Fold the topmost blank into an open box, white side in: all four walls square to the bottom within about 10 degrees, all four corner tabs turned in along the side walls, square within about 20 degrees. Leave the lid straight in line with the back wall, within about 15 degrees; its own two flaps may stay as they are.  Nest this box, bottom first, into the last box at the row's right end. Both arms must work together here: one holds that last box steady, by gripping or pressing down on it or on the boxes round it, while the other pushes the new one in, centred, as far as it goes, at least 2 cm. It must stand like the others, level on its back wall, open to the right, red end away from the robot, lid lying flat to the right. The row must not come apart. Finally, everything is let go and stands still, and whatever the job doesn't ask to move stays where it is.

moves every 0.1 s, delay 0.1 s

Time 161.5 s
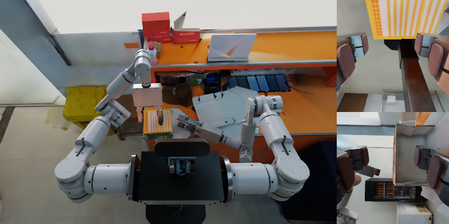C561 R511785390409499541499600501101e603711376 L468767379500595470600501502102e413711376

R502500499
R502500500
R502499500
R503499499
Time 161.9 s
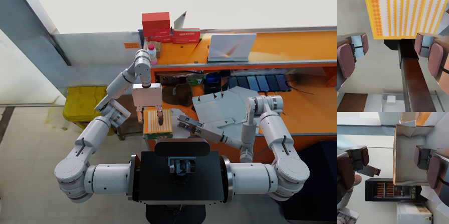C561 R512785390409499541499600501101e603711376 L468767379500595470600501502102e413711376

R503500499
R503500500e496503499
R503500499e495502499
R501500498
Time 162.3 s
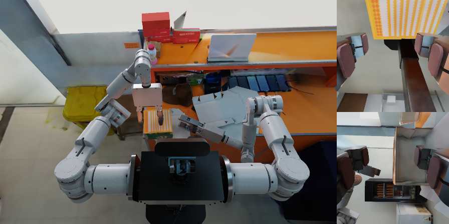C561 R514784390409499541500600501101e603711376 L468767379500595470600501502102e413711376

hold
hold
hold
hold
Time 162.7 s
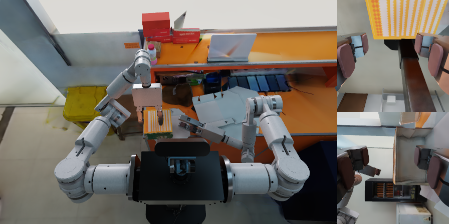C561 R514784390409499541500600501101e603711376 L468767379500595470600501502102e413711376

hold
hold
hold
hold
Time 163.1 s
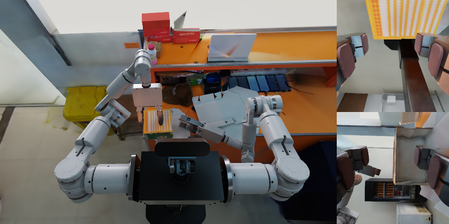C561 R514784390409499541500600501101e603712376 L468767379500595470600501502102e413711376

hold
hold
hold
hold
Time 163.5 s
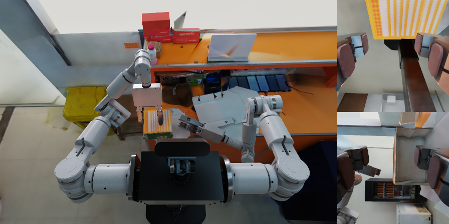C561 R514784390409499541500600501101e603712376 L468767379500595470600501502102e413711376

done
